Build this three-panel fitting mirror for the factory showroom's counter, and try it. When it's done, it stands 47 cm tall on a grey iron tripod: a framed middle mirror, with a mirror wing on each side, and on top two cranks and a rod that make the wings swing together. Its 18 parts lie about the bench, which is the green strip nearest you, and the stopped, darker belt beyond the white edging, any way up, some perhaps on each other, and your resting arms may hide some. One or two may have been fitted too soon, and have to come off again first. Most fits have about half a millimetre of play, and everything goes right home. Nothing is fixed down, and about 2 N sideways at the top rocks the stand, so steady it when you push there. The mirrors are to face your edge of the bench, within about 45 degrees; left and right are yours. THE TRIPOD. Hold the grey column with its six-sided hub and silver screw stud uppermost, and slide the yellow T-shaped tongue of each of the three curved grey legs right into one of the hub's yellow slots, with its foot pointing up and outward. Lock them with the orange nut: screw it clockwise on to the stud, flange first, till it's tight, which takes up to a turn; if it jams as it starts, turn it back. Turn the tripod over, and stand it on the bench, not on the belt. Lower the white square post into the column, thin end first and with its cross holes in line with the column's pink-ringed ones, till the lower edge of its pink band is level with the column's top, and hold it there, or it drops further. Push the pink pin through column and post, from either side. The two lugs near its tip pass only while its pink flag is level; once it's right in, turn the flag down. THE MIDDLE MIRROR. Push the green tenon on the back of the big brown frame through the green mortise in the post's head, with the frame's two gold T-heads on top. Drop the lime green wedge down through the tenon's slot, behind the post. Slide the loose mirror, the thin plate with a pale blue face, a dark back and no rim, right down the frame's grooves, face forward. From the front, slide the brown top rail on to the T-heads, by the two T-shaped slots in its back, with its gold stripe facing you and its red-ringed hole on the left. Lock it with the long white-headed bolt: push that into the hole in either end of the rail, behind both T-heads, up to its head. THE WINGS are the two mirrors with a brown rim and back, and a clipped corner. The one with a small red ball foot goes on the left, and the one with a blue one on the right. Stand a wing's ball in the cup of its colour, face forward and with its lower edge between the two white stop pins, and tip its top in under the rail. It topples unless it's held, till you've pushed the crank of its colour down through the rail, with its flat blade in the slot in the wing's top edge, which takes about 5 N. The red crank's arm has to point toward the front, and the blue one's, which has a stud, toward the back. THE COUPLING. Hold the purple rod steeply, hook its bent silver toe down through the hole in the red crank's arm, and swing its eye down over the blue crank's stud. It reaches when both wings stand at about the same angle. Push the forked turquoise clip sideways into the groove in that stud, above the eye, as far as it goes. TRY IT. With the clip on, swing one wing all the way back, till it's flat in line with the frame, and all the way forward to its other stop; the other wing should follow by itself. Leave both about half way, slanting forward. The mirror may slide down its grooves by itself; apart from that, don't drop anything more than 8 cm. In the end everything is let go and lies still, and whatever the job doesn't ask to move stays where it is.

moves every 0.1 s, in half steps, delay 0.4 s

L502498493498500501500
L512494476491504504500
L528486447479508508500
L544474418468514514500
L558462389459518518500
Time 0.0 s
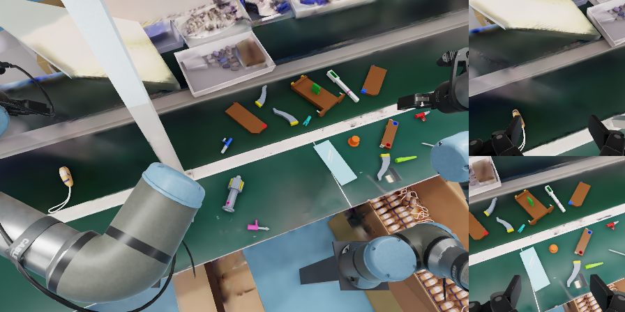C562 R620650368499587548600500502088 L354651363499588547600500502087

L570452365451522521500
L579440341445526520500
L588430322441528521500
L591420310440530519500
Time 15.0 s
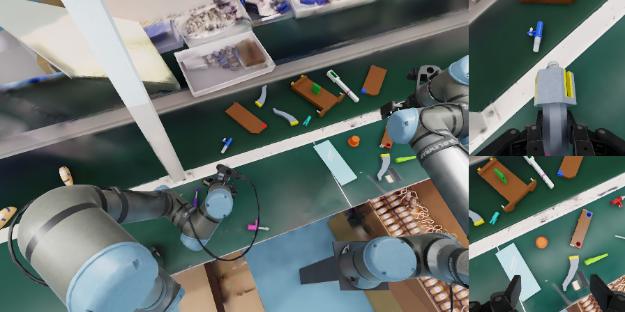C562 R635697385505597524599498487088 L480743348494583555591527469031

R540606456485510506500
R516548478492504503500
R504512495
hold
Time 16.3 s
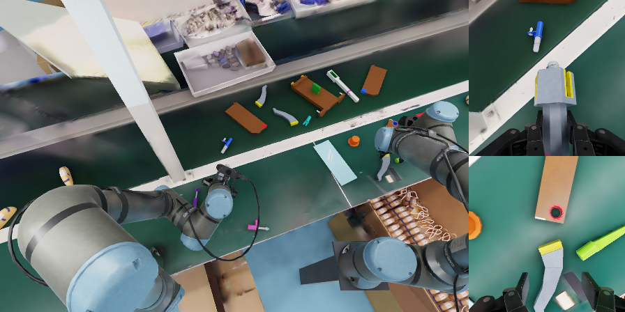C562 R653747376500600501596500472055 L480743348494583555591527469031

R500524500
R500520500
R500514500500500500460
R500506500500500500460
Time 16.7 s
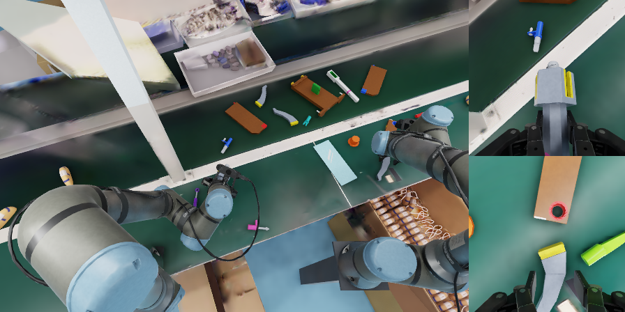C562 R653752375500600501596500472053 L480743348494583555591527469031

R500502500500500500460
R500500500500500500464
R500500500500500500470
R500500500500500500470
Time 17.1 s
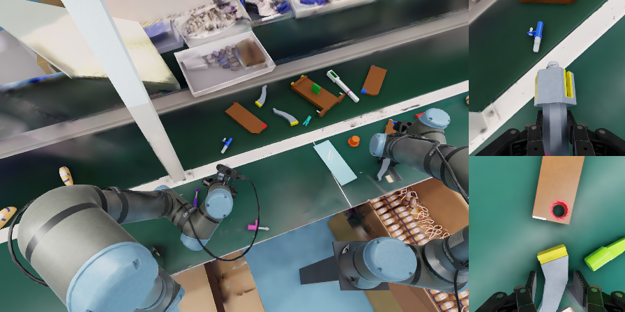C562 R653754376500600501596500472036 L480743348494583555591527469031

R500500500500500500470
hold
hold
hold
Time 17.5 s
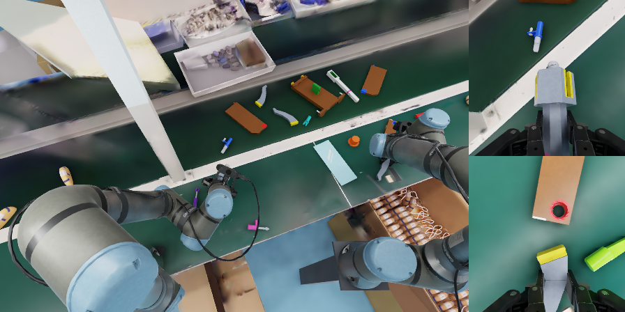C562 R653754376500600501596500472031 L480743348494583555591527469031

hold
R500488500
R500476500
R500466500
R501464502
R501464502
R500476503
R500488503
hold
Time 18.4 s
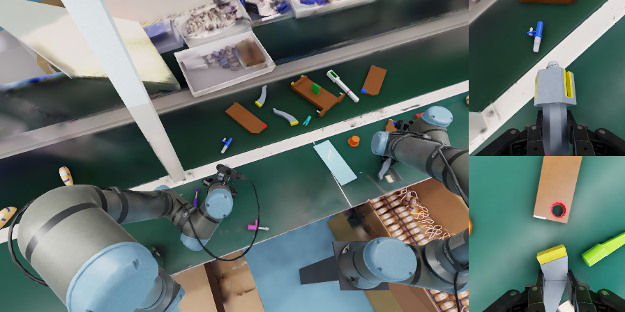C562 R653750375500600501596500472031 L480743348494583555591527469031

hold
hold
L525474511504506492490
L588402535520520473490
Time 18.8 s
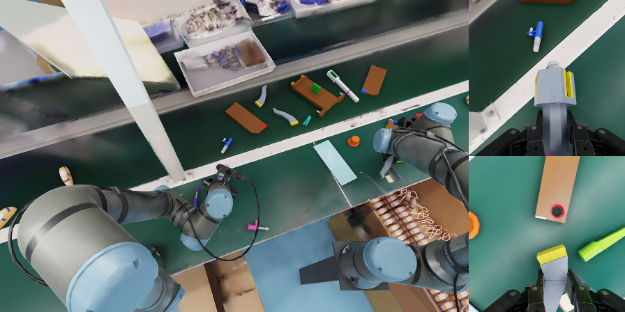C562 R653747375500600501596500472031 L480743348494583555591527469031

L672284556542542449490
L637320541535534460490
L656238517549546452490
L656154473564558446490
L640178472561552451490
L594166419564550456490
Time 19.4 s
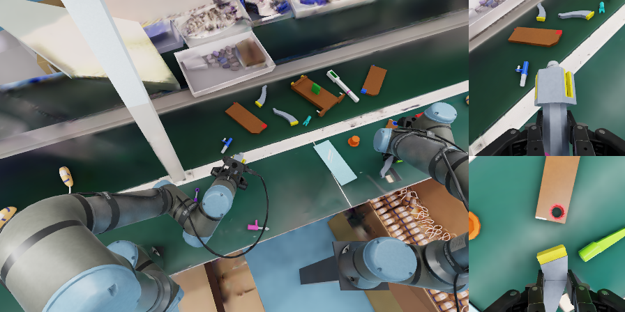C562 R653747376500600501596500472031 L502715355524569568589513455031

L557162374571548458490
L547190384563544461490
L509272387550532473490
L497358421533520484490
